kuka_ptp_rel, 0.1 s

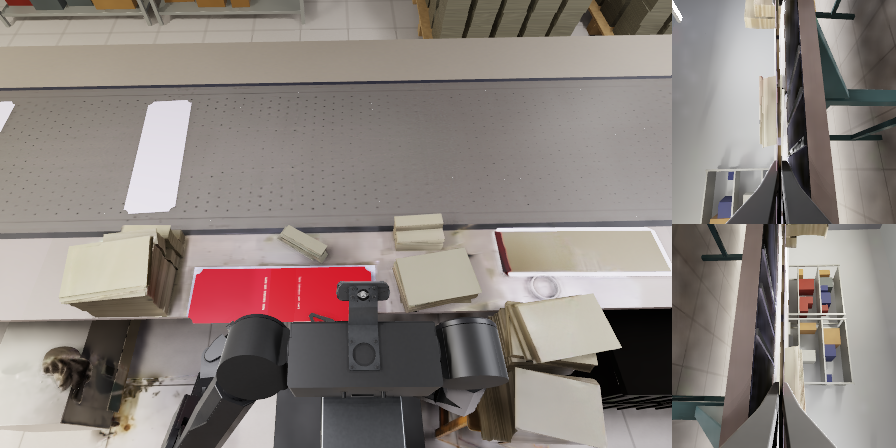R joints 3 12 67 -80 85 -20 20, 222 124 19, 70 71 -5, 6 1 100, 2. L joints -29 -30 -2 76 -57 39 51, 215 294 19, 71 -70 -6, -7 1 -100, 2. Camera -159 43 1249, 50 0 -86, 0 -100 -1

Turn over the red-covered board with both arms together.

R: PTP_REL {A1 0.00, A2 0.03, A3 -0.04, A4 -0.07, A5 -0.01, A6 -0.01, A7 -0.03}
R: GRIP(0.0)
L: GRIP(0.0)
